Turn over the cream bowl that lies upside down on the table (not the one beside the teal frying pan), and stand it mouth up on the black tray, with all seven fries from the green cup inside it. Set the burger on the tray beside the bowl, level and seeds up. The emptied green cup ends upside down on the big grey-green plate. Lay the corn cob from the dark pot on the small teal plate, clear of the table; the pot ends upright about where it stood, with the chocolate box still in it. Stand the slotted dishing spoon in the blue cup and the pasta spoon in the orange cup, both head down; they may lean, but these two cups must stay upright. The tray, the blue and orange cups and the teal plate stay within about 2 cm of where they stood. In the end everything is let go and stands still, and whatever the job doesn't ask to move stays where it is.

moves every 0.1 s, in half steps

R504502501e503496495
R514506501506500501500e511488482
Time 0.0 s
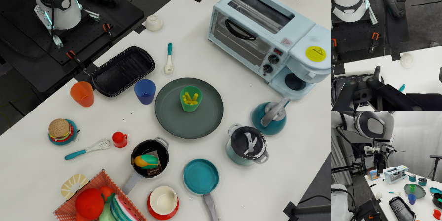C563 R452614444501593537576475561087e361552495

R533514502514498501500e526476461
R555524503522498503500e545462435
R578536501530500503500e568450408
R599548500535502507500e594444385
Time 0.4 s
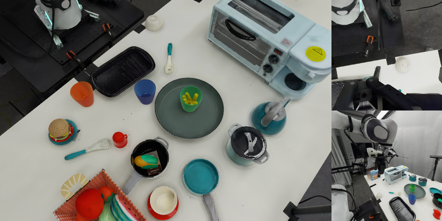C563 R457618446499589545575471559087e366549489

R616562498540504512500e623444370
R626580500541506516500e650450360
R632600500542508523500e677464359
R633624502538512528500e698482366
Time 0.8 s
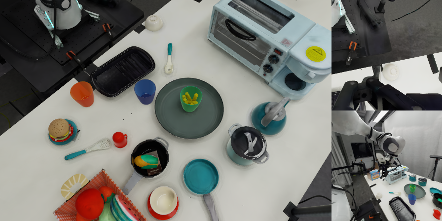C563 R472630448495578562578465551087e383543472

R629644505535514533500e714504378
R620664507528516536500e724528395
R607680508523516539500e723550413
R592692511517516539500e719570433
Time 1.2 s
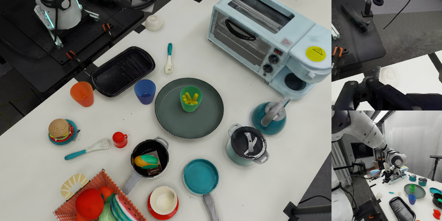C563 R486654451488566574587471540087e411545458

R574696510508514541500e709586457
R556696506501512539500e691596479
R541684502495512536500e668600494
R527666499492510533500e643596505
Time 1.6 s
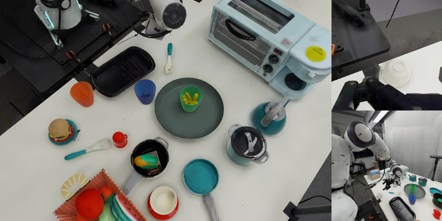C563 R492680454481561577592485535087e435555453

R518640494491510527500e615588510
R515610491491508520500e587572513
R513572489492506515500e559552511
R516538487494504509500e533532508
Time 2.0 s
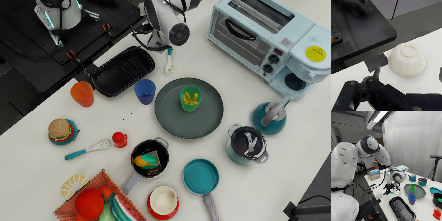C563 R491700455474561575594498533087e450567454

R517514488495504505500
R519502490496506501500
R516498494498506501500
R514498495
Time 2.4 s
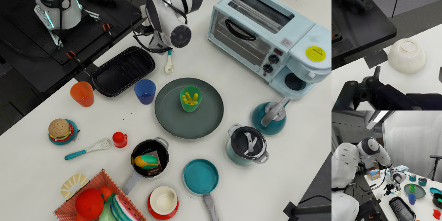C563 R492701454475561575595499533087e451568455

R513498497
R511498499
R506500500
hold
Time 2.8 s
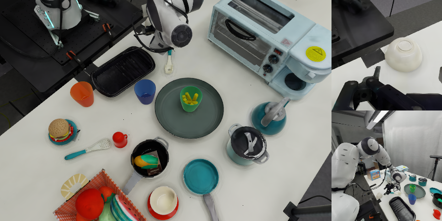C563 R494700454476562575595500531087e451568455

hold
hold
hold
hold
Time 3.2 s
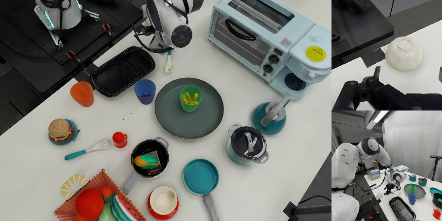C563 R493701454475562575595501531087e452568455

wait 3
R497516512
R494534523
R488550538
R484562548
R480556555
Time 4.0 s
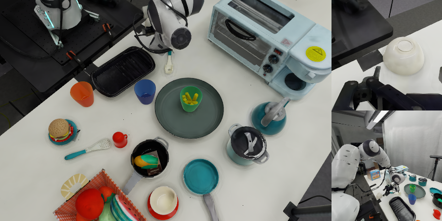C563 R493706458475560576595502530087e454571456

R478544554497496495500
R480528547497498495500
R484516539498498493500
R485510533498498493500
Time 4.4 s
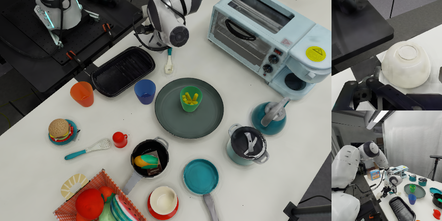C563 R491711465474560576595502531087e456572459

R485508527498500493500
R485506525496500493500
R486504521496500493500
R486500521498500493500
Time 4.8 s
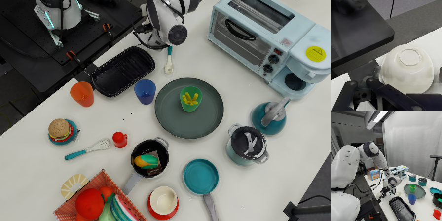C563 R490712468474560576595503531087e456572460

R488498522498498493500
R488498522498498493500
R489496518496500493500
R490496514496500493500
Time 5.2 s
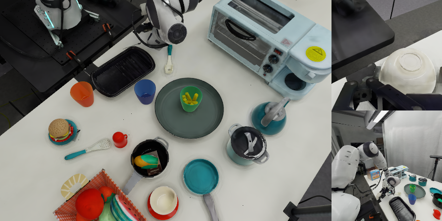C563 R489713470474560576595503531087e456572461

R491494510496500493500
R492492508498500493500
R492492506498500493500
R492494506498500493500
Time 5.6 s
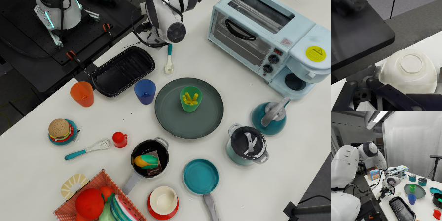C563 R489713471474561575595502531087e456571461

R494492507498500493500
R495492505
R498494501
R500498498500500498460
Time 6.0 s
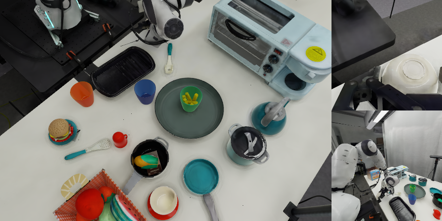C563 R488712472475562574595500531085e454569461

R501502496502500500460
R501504496502500500460
R500506498501500502460
R500506498501500502460
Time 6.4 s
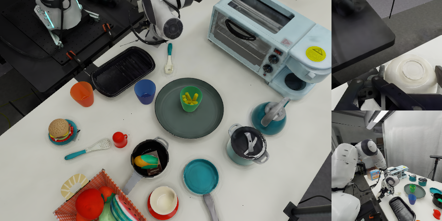C563 R488712472476562575595500531076e453569461

R500506498500500502460
R500506498
R500506498
R500506498
R500506498
R500506498
R500506498
R500506498
R500506498
R500506498
R500506498
R500506498
R500506498
R500478498
R500450498
R499428489490504506490
R494408482479508509490
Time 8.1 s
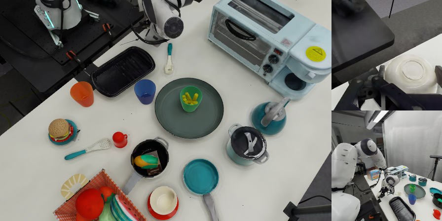C563 R489709470476563574595502530076e451567461

R487410476468514513490
R479422478459518515490
R469440476453520515490
R464452472451522515490
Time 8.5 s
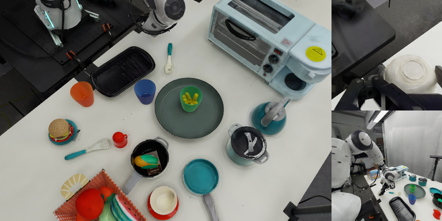C563 R489702464476575562597515520076e442558464

R461460466451522515490
R460462461451524515490
R460464455452524513490
R461464451453524513490
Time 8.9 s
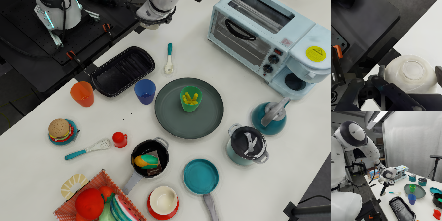C563 R485699455474586543596527504076e433552466

R461466449453524513490
R462468447454522511490
R462470447456522512490
R461474449456522510490
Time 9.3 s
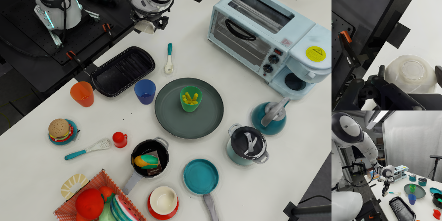C563 R481697446471592526594533488076e427549465

R462476447458522510490
R462480447458522510490
R464482448458522510490
R466484446458520510490
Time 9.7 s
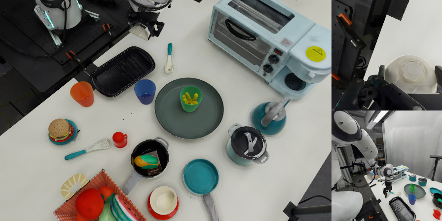C563 R475695434464593506588536468076e423547464

R466486446458520510490
R466488446458520510490
R465490444456520512490
R463492443455522514490
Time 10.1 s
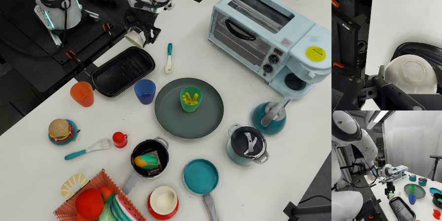C563 R472694424459591489582531451076e423547465

R463494441455522516490
R463496441454522519490
R467496440452522521490
R472496439452522521490
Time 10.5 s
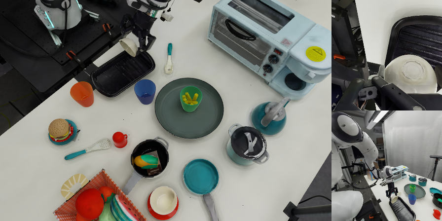C563 R466694415451583475572524435076e428550467

R477496443449520522490
R479496443449520522490
R482498448447520522490
R485498451447520522490
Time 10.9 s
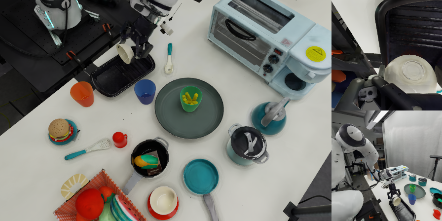C563 R463696408440571464562513423076e438556472

R488506456450518520490
R492514459453516521490
R497522472467510517490
R499530485481506512490
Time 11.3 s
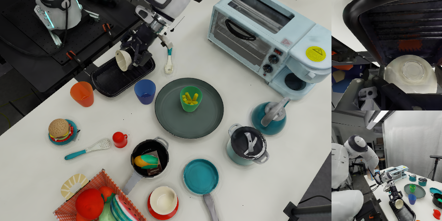C563 R461699403433560456556502417076e449564477

R503530497490504508490
R506528501495502503490
R507524504e521530522
R507524504e518526519
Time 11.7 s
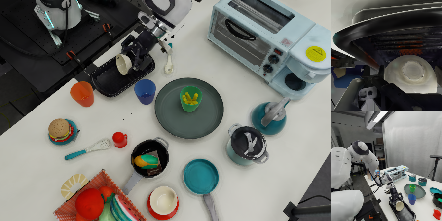C563 R460705402430555455555501416076e455571481

R508516502
R508506502
R510498502
R509494504
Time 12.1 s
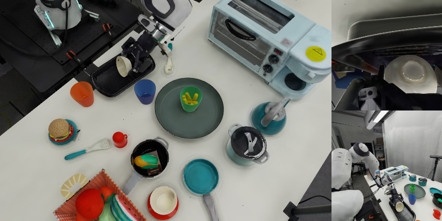C563 R460707401430554454554500416076e457574482

R509494506
R509494506
R507494504502498499514
R503494503502498499511
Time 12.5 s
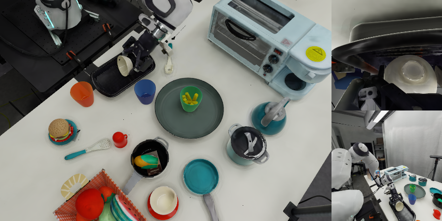C563 R461707402430555454555500416076e457574482

R502494500502500500511
R498496500502500500505
hold
hold
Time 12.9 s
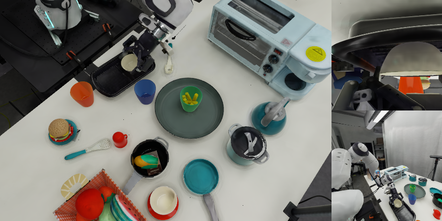C563 R461706402430555454555500417087e456573483

hold
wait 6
R497476503
R499450504
R500412502
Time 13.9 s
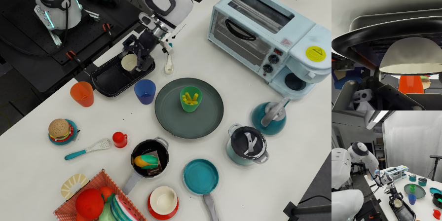C563 R462704402430556455555500416087e455571482

R497382503
R497364505
R494360509
R492360508e391410475
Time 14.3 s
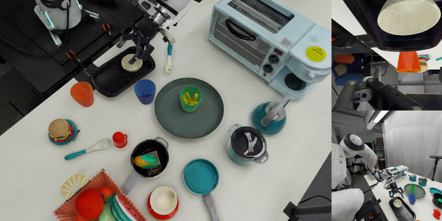C563 R462689401430555455554500416087e446562481

R492362508e389418466
R492402506
R494442507
R493472502
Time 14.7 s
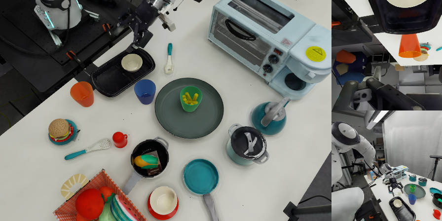C563 R462673403431557457554501416087e433553477

R494482499
R497484495493498502500
R501488496493498502500
R502490499
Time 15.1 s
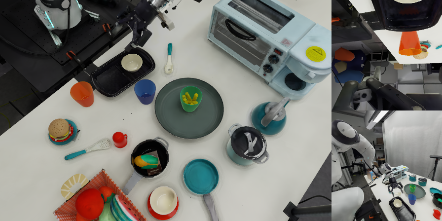C563 R461672402430556455555502417087e432552477

R502494499
R502496499
hold
hold
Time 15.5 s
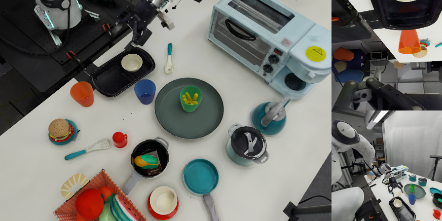C563 R461671402430555454555500417087e432552477

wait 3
R502500499e500500498
R503498495503496503500e500500498
R504498491505492505500e503500497
R504498484510484511500e505502497
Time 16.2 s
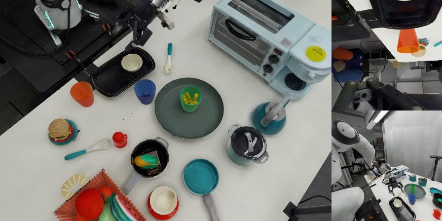C563 R461671402431555453556500417087e432552477

R505500479513478516500e507504496
R509500473517472521500e510504494
R512502470520468526500e513506491
R513504464523462531500e515508489
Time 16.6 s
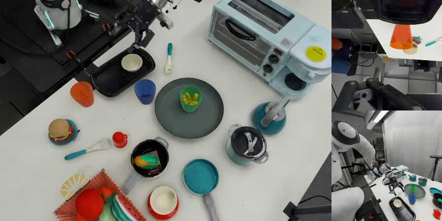C563 R462669398432551447566511426087e433552477

R516506459525458533500e517510488
R521506456528454538500e519510488
R526510453531450543500e522512487
R530514452534448547500e526514488
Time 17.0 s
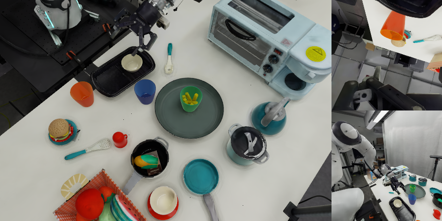C563 R465667392436544437577533445087e434552475

R535518451535446552500e528516486
R539520450535442556500e531518485
R542524449536440563500e532520485
R546528449537440567500e535522484
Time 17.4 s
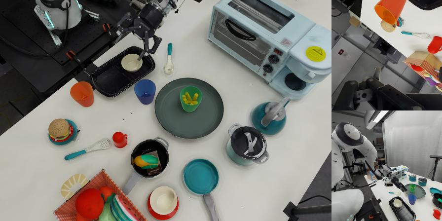C563 R470666385444537426575560473087e435553473

R547534452538440571500e537524482
R550538455536440577500e539526483
R554542456536438581500e540526481
R557546461535438583500e540528479
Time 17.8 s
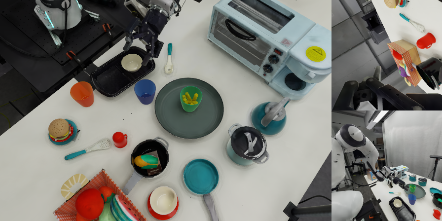C563 R477666378456530416551586504087e437554470

R560550465535440585500e538528479
R561554470534440589500e539528477
R562558474531440590500e537528474
R563562479529442592500e536528472
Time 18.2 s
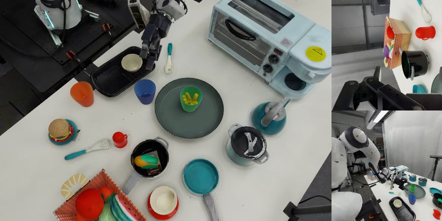C563 R487667374471525408507597524087e439556467

R562566482527442591500e534528469
R563570489525444591500e535528467
R562574493523444590500e533528467
R560576498519446589500e531528466
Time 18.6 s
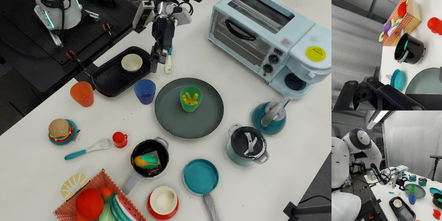C563 R497670372488523403459588526087e441557464

R557578502517448589500e529528466
R554580505516450586500e528526464
R553582509514450584500e527526466
R550582513511452579500e525526465
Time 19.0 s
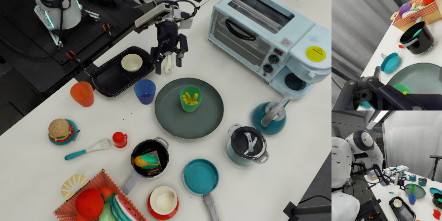C563 R506673372504522403424563512087e442559460

R546582515510454577500e523526465
R543582519507458572500e523524465
R538582520506460567500e521524466
R534580521507462564500e521524466
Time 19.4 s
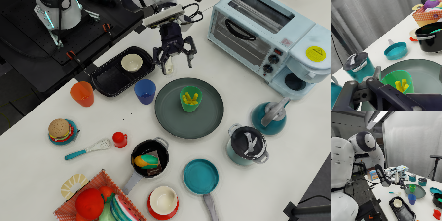C563 R514676374517523404407536492087e443560457

R530580522506466559500e518522467
R526578521505470555500e518522469
R521576522506474549500e517522471
R516576520508476543500e517522473
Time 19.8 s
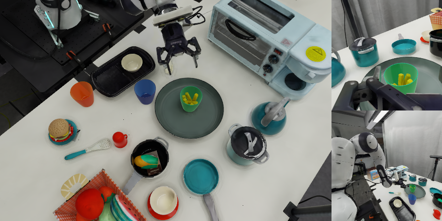C563 R520678376526524406404514477087e443561454

R512574519509480537500e516520475
R504572517509484531500e516520477
R499570514510490525500e515520479
R495568513512494519500e517518482
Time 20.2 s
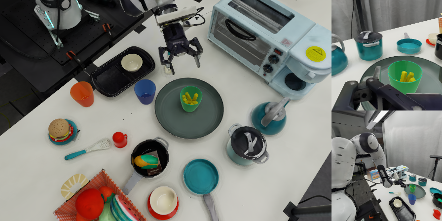C563 R522679377530524408405504470087e443561453

R493566513513496516500
R491566512513498514500
R491566510514498512500
R489566510514498512500
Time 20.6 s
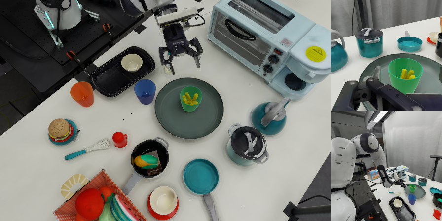C563 R522681377530527408405502469087e444561453

R490556506512498511500
R495538505506500508500
R500518502
R503504503
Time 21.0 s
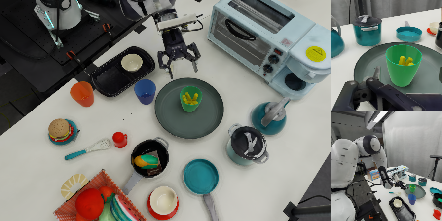C563 R521688378529531410405499469087e446564451

hold
R498494501
R496494501
R496496501
R496496501
R496496501
R496496501
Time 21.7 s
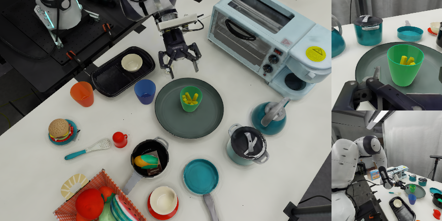C563 R521688378530531410405499469087e446564451

R496496501
R496496501
R498494501
R498494501
R501510486
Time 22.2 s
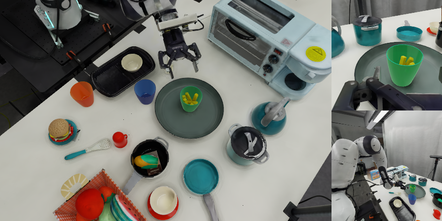C563 R521688378529531410405499469087e446564451

R505528472
R509538455
R517548440
R525544432
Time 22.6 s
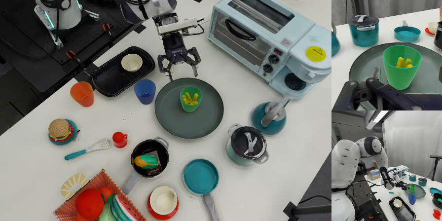C563 R520689374528531409404499470087e447565450

R529538433
R529530443
R529524451
R526520461
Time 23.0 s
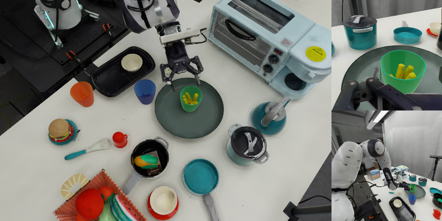C563 R522691366527531409404499471087e449569446

R525520467
R522520468
R519520474
R519520474
